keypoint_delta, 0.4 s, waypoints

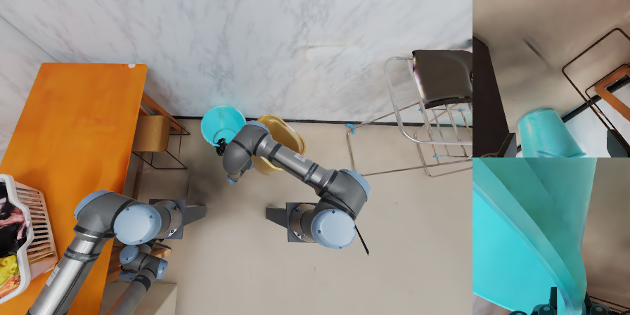R -148 1199 432, -63 66 42, -21 37 -90, 24. L -480 1142 -107, 15 65 74, -79 -37 49, 88. Camera 1514, 0 96 27, 100 0 0

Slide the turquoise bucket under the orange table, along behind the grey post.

R517494371456508401483491443 L500500500503502498496499502
